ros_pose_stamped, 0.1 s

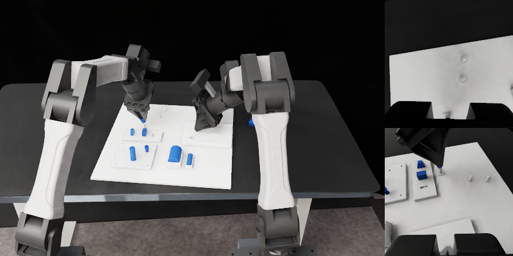R 466 -111 32, 27 73 -62, 93 -36 -2, 0. L 512 61 48, 51 -19 -84, -35 -94 0, 11. Camera -542 -43 776, 81 -4 -59, -5 -100 0
right_pose: {position: {x: 0.4663, y: -0.1108, z: 0.0323}, orientation: {x: -0.745, y: -0.506, z: -0.354, w: 0.252}}
right_gripper: {position: 0.0000}
left_pose: {position: {x: 0.5120, y: 0.0611, z: 0.0477}, orientation: {x: 0.943, y: -0.170, z: 0.281, w: 0.049}}
left_gripper: {position: 0.0106}

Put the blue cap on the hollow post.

right_pose: {position: {x: 0.4659, y: -0.1090, z: 0.0256}, orientation: {x: -0.754, y: -0.504, z: -0.343, w: 0.245}}
left_pose: {position: {x: 0.5110, y: 0.0623, z: 0.0426}, orientation: {x: 0.944, y: -0.171, z: 0.277, w: 0.047}}
left_gripper: {position: 0.0000}
